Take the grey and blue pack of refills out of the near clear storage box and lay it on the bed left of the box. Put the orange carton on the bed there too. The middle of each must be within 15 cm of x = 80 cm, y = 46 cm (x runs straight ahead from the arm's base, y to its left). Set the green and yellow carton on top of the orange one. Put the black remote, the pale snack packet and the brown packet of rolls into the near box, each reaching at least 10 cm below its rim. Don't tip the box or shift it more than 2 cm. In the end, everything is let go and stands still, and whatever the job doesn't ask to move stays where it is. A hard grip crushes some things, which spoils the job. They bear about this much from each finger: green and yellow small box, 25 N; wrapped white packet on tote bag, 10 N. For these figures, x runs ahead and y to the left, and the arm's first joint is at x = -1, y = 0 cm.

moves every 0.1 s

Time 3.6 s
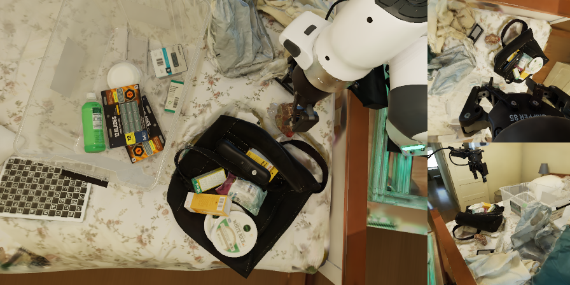C582 R536659292486599493501493400087e663571293

R495512495502504498482
R490523490504508497482
R481544481508515494486
R473561475512520492495
R467573471514523490500
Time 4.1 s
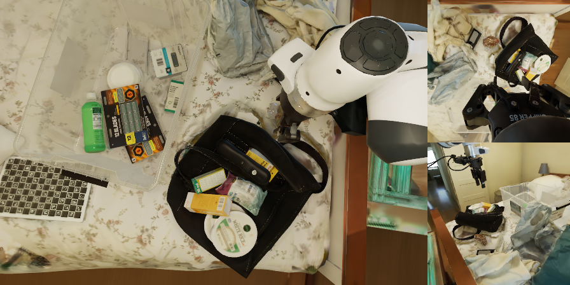C582 R533671286492600501487500401070e653571292

R461578469515525490500
R456578469514526490500
R453578469514527490500
R453575469513527490500
R456572469513526489500
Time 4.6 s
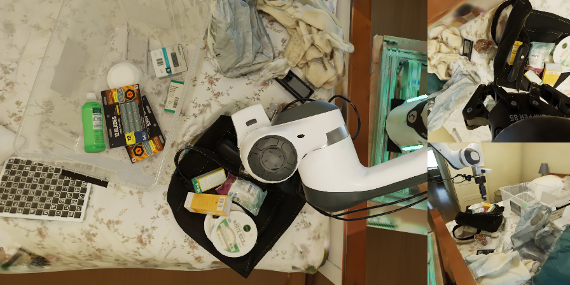C582 R523699275507598519459521411070e621577289

R462561474512523490500
R466551478511520491500
R473535486509515494500
R479522492507511496500
R485509498505507497500
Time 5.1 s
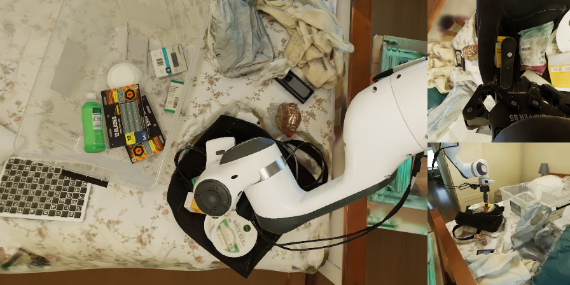C582 R514718266520595525444532423070e598592285

R490499501504504498500
R494495503504503499500
R497494503504502499500
R498495503503502499500
R499496503503501499500
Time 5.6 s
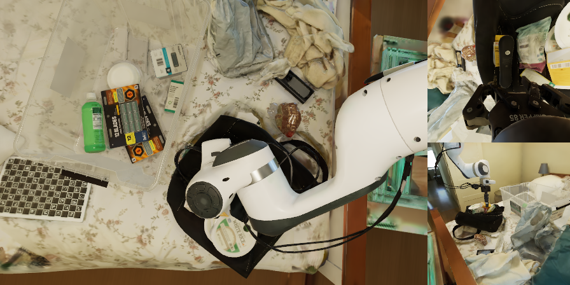C582 R513718267522594526443534425070e596594284

R498497502
R499499501
hold
hold
hold
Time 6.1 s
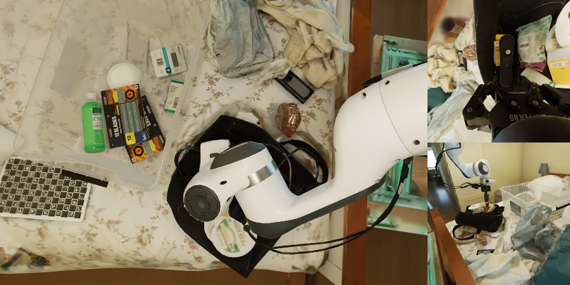C582 R512717267522593528443536426070e596595284

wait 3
R504513505
R508528510500501500500
R510539513
R511546513
R509542511
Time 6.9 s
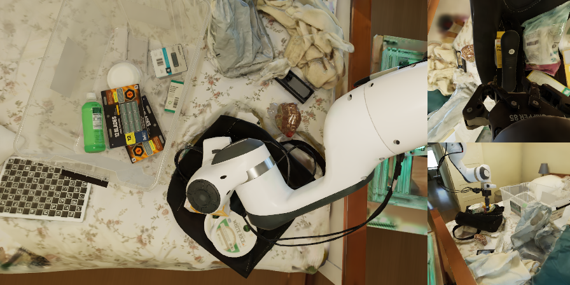C582 R515727271524593529443538427070e593597284

R508535508
R505521504498500503500
R502510501498500503500
R501503499498500503500
R500501499498500503500
